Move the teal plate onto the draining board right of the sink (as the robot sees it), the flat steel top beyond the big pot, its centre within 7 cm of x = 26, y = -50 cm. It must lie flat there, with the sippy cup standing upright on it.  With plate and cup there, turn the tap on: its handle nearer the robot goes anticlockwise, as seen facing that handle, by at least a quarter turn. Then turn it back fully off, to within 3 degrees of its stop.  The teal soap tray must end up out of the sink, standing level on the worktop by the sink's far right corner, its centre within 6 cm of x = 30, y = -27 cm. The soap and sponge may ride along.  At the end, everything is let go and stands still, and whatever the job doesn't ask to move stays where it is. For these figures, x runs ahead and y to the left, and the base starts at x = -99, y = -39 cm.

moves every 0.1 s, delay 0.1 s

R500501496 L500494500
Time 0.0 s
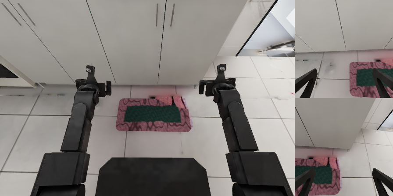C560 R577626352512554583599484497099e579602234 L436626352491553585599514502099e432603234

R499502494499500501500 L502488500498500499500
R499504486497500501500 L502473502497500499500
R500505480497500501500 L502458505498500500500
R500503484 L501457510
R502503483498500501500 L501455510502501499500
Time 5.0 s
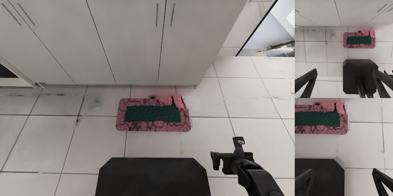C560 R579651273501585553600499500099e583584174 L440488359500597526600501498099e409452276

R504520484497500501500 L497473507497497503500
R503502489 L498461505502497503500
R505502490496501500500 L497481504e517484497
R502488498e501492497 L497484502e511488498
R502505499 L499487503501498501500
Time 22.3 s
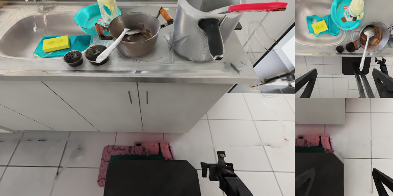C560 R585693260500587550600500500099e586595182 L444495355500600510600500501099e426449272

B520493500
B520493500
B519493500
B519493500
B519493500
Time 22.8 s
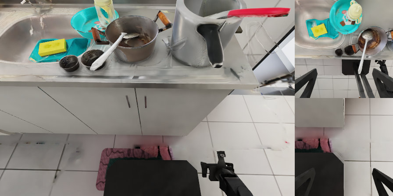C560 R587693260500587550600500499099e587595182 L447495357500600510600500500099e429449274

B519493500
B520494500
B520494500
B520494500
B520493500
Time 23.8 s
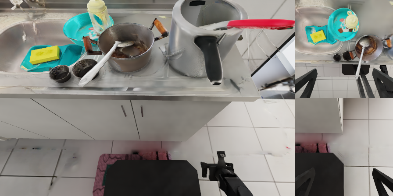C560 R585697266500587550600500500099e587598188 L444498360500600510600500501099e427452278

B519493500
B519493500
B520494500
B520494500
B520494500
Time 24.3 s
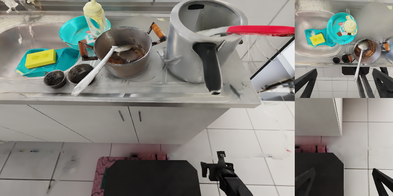C560 R578692263501587550600500497099e577594185 L440493361500600510600500498099e420448279

B520493500
B520493500
B520493500
B520493500
B515495500
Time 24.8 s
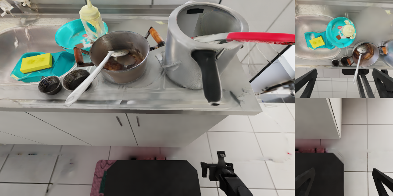C560 R583696263500587550600500499099e583598185 L442497359500600510600500500099e424452276

B510496500
B505498500
hold
hold
hold
L497504500501500499460
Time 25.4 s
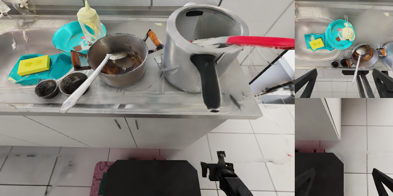C560 R584695263500587550600500499099e584597185 L444496359500600510600500499099e425451277

L495508500502500499460
L488520499502500497460
L481527499503499495474e456525500
L478534498503499494491e447534500
L484536497504501490500
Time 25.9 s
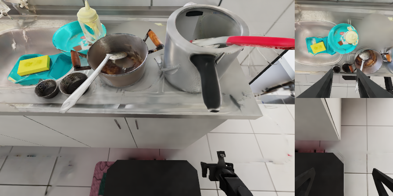C560 R584695263500587550600500499099e584597185 L438504360502599516600498501041e416456277

L485531497505501494500
L486526497505501495500
L483530498505500495500e462538496
L480533499505499495500e460544496
L491524496502500493500
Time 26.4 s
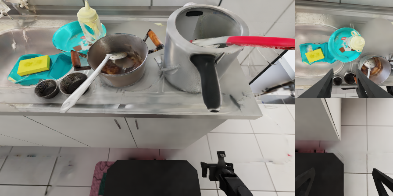C560 R584695263500587550600500499099e584597185 L429520361511596525599489501040e398470275

L489519498503500496500
L489518502507501496500
L481528499506499494500e475531489
L481525496502498496500e479527491
L486521498503499495500
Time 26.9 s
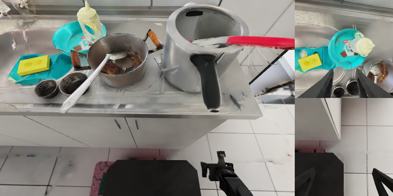C560 R584695263500587550600500499099e584597185 L421534361519593531598480501040e387483273

L488518502507501496500
L482527500506500495500
L480524496502498496500
L484521498502498496500e488522492
L487521504506499496500e489523493
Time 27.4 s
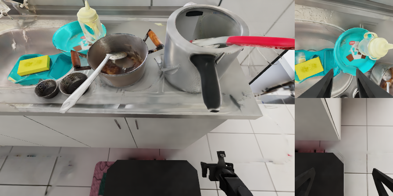C560 R584695263500587550600500499099e584597185 L415546361525590537596474499040e381493269

L482531503505498495500
L479532500503497496500
L482526504503496497500
L488521505502497498500
L490513504502497498500
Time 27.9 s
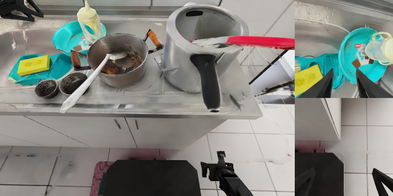C560 R584695263500587550600500499099e584597185 L411561362530585543595469496040e378502268

L491510504502497499500e497512499
L493509504e498512500
L493510504
L492505505
L493502506
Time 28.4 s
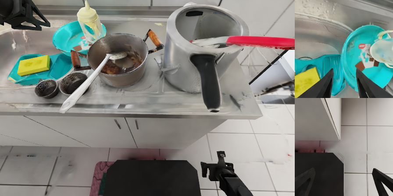C560 R584695263500587550600500499099e584597185 L411568362531584544594467497040e377507269

L494501505
L496502505
L498502506
L499504506
L499501506e501506503
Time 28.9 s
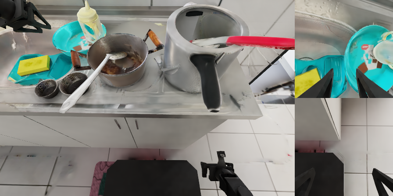C560 R584695263500587550600500499099e584597185 L411570363531584545594467498040e377508269

L499499505e500505502
L498497505
L497495505
L497495505
L498496504
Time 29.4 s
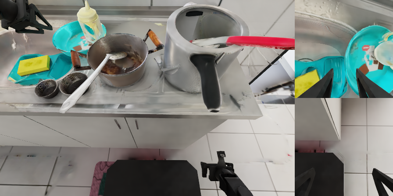C560 R584695263500587550600500499099e584597185 L411571364531584545594467498040e377509269

L500497503
L500498502
L500498501
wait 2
L501502501
L502505502
L506514505500501499500
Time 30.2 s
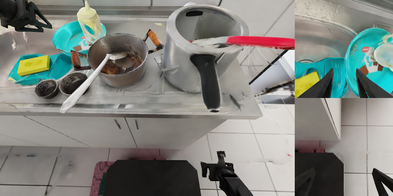C560 R584695263500587550600500499099e584597185 L411571365530584546594467498040e378509270

L508521506
L508524505
L508522504
L505519502
L504517501
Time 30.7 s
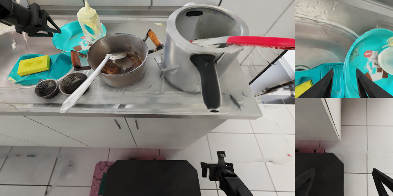C560 R584695263500587550600500499099e584597185 L414578368531583546594467497040e380512274

L502512500
L502509499e500508501
L501506498499500499472e499507499
L501504499499500499472
L500501500500500500483
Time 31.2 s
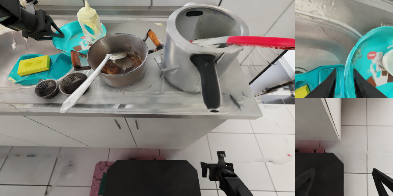C560 R584695263500587550600500499099e584597185 L415582369531583546594466497020e381515276

hold
hold
L501501499
L501501499
L501501499500500499490
L501501499500500499490
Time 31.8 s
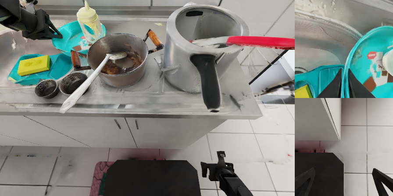C560 R584695263500587550600500499099e584597185 L415582369531583546594466497009e381515276

L500501499499499500494
L499501499499499500494
L500501499500500500494
L501498499
L501496498
L500491499
L499485499
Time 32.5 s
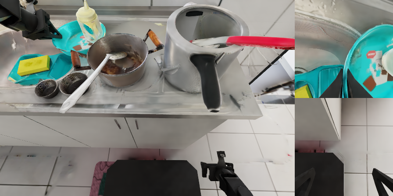C560 R584695263500587550600500499099e584597185 L415582369531583546594466498006e381515276

L500483500
L501483500
L501484501
L500485502
L499485502
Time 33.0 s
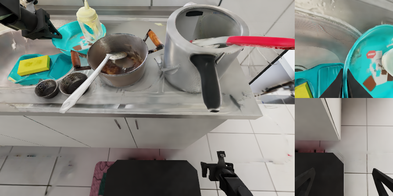C560 R584695263500587550600500499099e584597185 L415582368531584544594467498006e381515276

L498485502
L499485502
L499485502
L499489502
L498494501
L499497500
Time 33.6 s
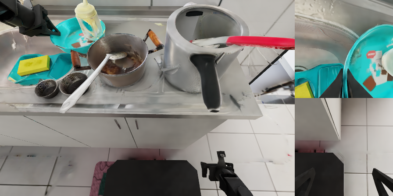C560 R584695263500587550600500499099e584597185 L415579368531583546594467498006e381514275

L499497500
L500498500
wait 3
L503499503
L506499505
L513498511
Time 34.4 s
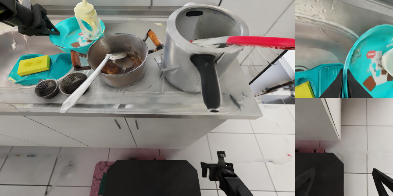C560 R584695263500587550600500499099e584597185 L415578368530583546594467498006e381514276

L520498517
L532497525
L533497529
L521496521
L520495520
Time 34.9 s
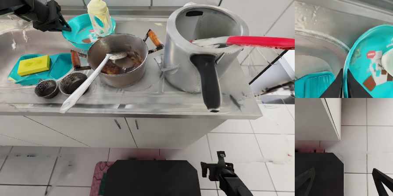C560 R584695263500587550600500499099e584597185 L426579375531584545594467496006e387514283

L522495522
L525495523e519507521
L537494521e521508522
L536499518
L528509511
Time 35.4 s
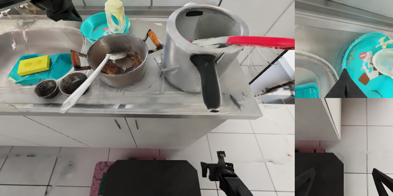C560 R584695263500587550600500499099e584597185 L437574384532582547594466497000e394515291

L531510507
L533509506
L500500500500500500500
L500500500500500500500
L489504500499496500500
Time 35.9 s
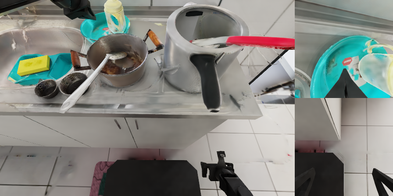C560 R584695263500587550600500499099e584597185 L447574386531583547594466496000e400515296

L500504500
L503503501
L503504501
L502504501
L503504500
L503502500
